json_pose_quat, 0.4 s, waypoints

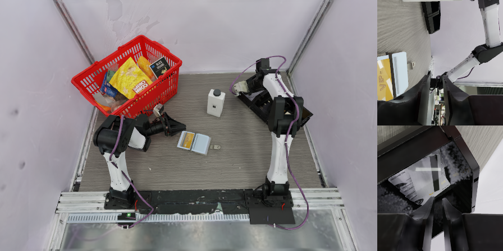R 574 -323 69, 45 15 -88, 84 27 47, 13. L 316 63 106, 36 -93 -6, 0 -7 100, 19. Camera -171 10 952, 50 2 -86, -1 -100 -3
{"right": {"position": [0.574, -0.323, 0.069], "rotation": [0.141, 0.569, 0.786, 0.198], "gripper": 0.013}, "left": {"position": [0.316, 0.063, 0.106], "rotation": [0.671, 0.718, 0.124, 0.135], "gripper": 0.019}}

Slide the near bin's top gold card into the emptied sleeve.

{"right": {"position": [0.573, -0.321, 0.063], "rotation": [0.137, 0.563, 0.790, 0.200], "gripper": 0.014}, "left": {"position": [0.317, 0.062, 0.106], "rotation": [0.673, 0.716, 0.124, 0.135], "gripper": 0.020}}
